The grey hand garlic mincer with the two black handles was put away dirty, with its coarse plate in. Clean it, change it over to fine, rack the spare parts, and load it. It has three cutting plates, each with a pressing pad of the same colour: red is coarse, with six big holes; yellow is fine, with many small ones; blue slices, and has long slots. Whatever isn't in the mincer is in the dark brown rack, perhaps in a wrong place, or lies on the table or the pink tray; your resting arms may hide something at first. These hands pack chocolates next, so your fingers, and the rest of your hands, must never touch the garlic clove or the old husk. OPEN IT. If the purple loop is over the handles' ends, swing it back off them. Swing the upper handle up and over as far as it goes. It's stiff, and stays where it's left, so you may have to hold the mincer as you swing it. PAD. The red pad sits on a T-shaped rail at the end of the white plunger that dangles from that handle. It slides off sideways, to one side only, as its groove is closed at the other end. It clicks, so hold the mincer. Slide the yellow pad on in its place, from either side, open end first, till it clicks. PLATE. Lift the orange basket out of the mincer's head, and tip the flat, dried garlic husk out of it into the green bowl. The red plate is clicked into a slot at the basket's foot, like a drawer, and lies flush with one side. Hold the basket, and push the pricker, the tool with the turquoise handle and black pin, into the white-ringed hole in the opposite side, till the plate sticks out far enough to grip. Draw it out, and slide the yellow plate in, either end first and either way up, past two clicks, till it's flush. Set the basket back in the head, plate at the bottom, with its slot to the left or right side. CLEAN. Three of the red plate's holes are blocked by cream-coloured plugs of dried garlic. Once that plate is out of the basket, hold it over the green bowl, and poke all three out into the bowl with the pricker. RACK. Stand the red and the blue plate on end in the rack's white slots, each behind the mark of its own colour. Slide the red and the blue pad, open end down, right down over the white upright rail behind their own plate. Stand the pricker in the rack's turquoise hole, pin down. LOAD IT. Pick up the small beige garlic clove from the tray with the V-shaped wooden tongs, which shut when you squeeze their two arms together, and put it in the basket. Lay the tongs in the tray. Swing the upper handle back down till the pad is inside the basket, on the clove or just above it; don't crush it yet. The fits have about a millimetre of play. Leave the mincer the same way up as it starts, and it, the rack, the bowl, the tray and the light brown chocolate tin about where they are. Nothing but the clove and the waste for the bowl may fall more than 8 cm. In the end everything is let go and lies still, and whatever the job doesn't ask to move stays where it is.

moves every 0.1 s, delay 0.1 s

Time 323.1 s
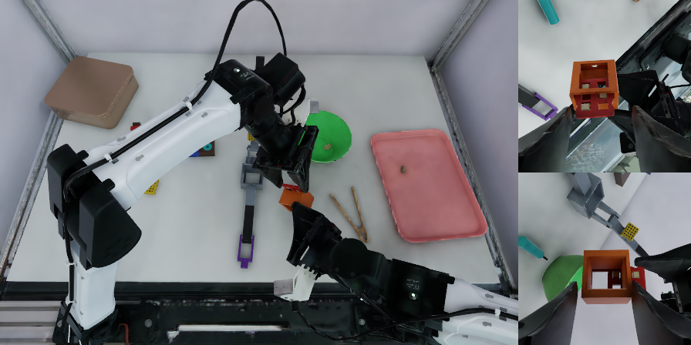C564 R519647297437549561446416511046 L519638308554582484573444460057

L500508503500497502500
L500508503500497502500
L500506502
L500503502
L500501502
